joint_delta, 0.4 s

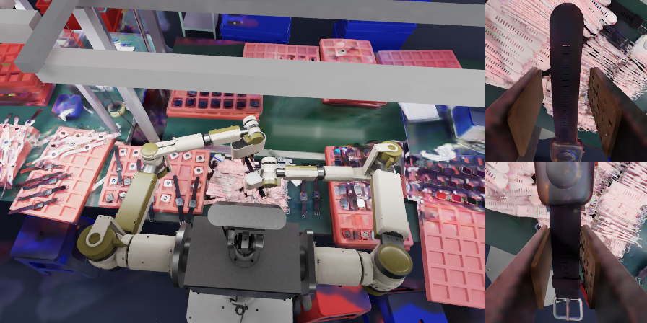R joints -14 79 -104 -111 -88 -112, 376 -49 195, 11 6 -99, 42 -91 -1, 20. L joints 7 95 -65 -84 88 -98, 500 14 207, -1 1 -100, 46 -89 -1, 34. Camera -128 2 1357, 47 2 -88, 7 -100 1

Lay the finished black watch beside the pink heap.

R500500500500500500494 L474499495475509497499
